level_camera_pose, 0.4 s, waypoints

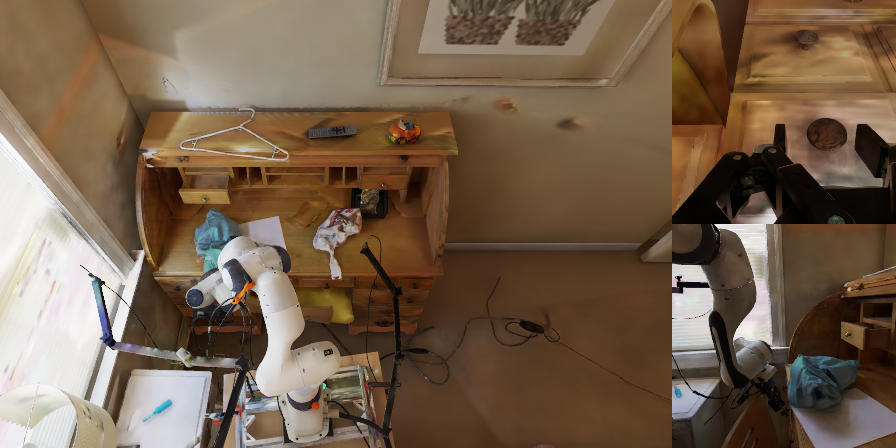R -515 1762 833, 0 87 50, -100 0 0, 51. Camera 1838, 0 83 56, 100 -1 0
R371941458500587550400500500051

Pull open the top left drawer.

R370944460499585553400500499052
